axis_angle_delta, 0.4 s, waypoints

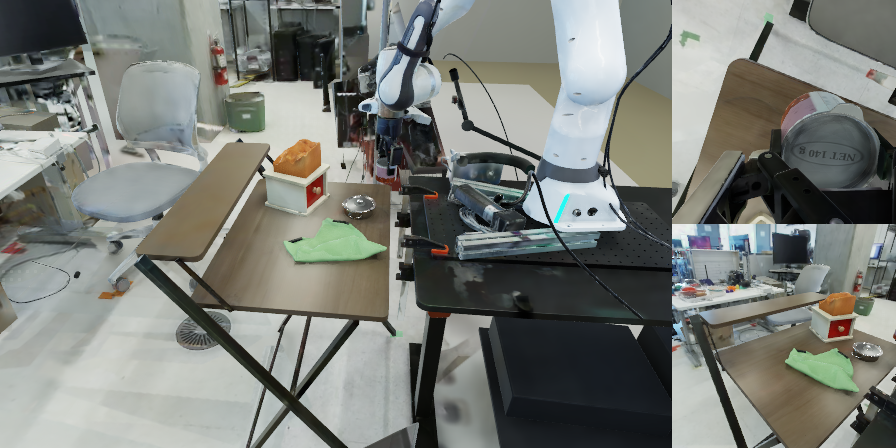R 416 -228 104, 0 0 -100, -43 90 0, 65. Camera 382 1009 675, 13 -84 -53, -99 -15 0

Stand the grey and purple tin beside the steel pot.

position: 1.0 -0.3 -6.9; rotation: -0.80 -0.18 0.58 0.3; gripper: 2.6
